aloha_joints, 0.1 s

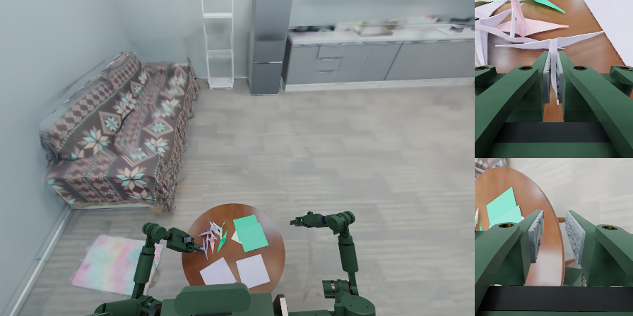R joints 132 -71 84 91 47 -103 -150, 513 -407 127, 37 44 -82, -8 -86 -50, 25. L joints -107 -106 106 -101 -24 106 59, 436 137 40, 2 -57 -82, -100 -4 0, 5. Camera -62 -45 1274, 69 -4 -72, -6 -100 0
[-1.863, -1.843, 1.857, -1.762, -0.414, 1.853, 1.022, 0.06, 2.310, -1.248, 1.461, 1.596, 0.821, -1.793, -2.623, 0.29]

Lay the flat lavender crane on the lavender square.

[-1.884, -1.850, 1.857, -1.779, -0.418, 1.887, 1.000, 0.00, 2.310, -1.248, 1.461, 1.596, 0.821, -1.793, -2.623, 0.30]
